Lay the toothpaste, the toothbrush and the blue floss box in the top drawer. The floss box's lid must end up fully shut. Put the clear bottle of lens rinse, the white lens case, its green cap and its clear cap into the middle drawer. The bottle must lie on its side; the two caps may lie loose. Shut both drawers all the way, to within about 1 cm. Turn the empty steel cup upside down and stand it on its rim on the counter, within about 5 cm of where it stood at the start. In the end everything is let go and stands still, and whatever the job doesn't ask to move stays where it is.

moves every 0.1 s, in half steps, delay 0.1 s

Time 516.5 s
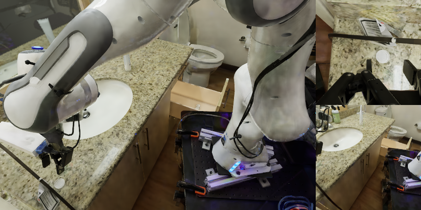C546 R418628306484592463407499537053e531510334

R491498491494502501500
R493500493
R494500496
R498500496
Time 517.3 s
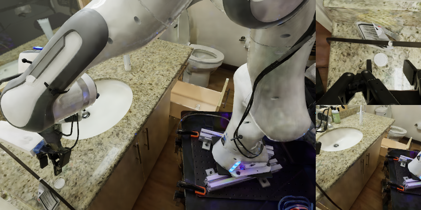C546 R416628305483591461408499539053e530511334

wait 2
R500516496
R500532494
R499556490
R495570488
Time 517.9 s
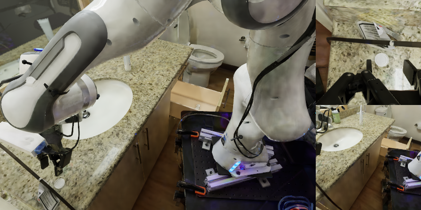C546 R416629305484591461408500538053e529511333

R491560489
R489556489
R487546487
R487536489
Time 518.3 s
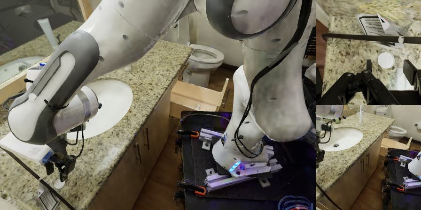C546 R417639304485591461407501538053e524514333

R489532489
R489528491
R491524491
R491522491
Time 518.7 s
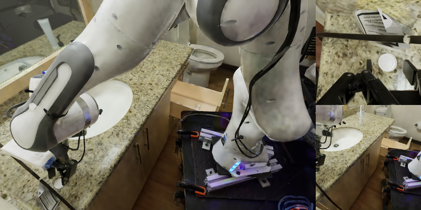C546 R416643303485591461407501538053e522516332

R491522491
R491518491
R491516493
R491516493
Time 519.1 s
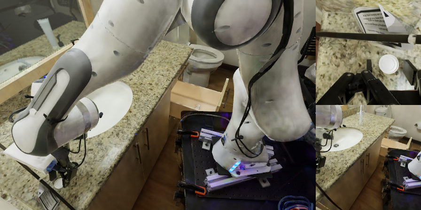C546 R416646303485591461407501538053e520518332

R493512493
R493508493
R492504495
R492500495
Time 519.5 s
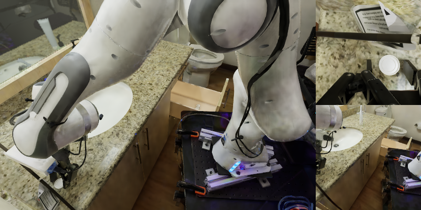C546 R416648302485591461407501538053e519518332

R494500496
R494500496
R496502496
hold
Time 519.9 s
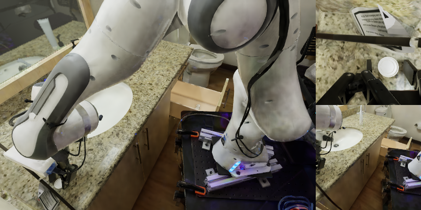C546 R415648302484591461407500538053e519519331

hold
R502500504
R502498504
hold
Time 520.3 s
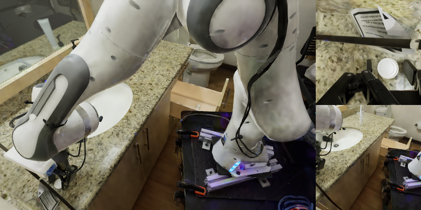C546 R415648302483591461408499538053e518519332

hold
hold
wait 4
R502498500502500498460
R502498500502500498460
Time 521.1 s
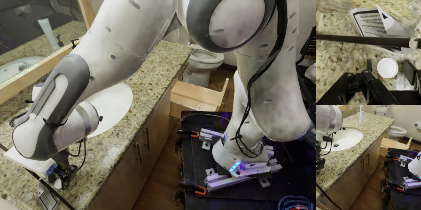C546 R415648302483591461408499538052e518519332

R502498500502500498460
R504500500502500498460
R504500500502500498468
R504500500502500498468
